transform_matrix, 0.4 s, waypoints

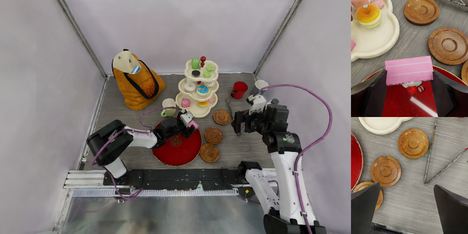R 217 -282 220, 77 21 -61, 26 -97 0, 82. L 266 -56 98, 53 -79 -30, -83 -55 -2, 63. Camera -116 16 854, 50 2 -87, -1 -100 -2
right matrix: 0.589 0.258 0.766 0.217 0.156 -0.966 0.206 -0.282 0.793 -0.002 -0.609 0.220; gripper: 0.082
left matrix: 0.150 -0.834 0.530 0.266 -0.254 -0.551 -0.795 -0.056 0.955 -0.015 -0.295 0.098; gripper: 0.063

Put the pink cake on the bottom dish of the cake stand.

right matrix: 0.589 0.259 0.766 0.217 0.156 -0.966 0.206 -0.282 0.793 -0.002 -0.610 0.220; gripper: 0.083
left matrix: 0.133 -0.574 0.808 0.336 -0.091 -0.819 -0.567 -0.049 0.987 0.003 -0.161 0.083; gripper: 0.049
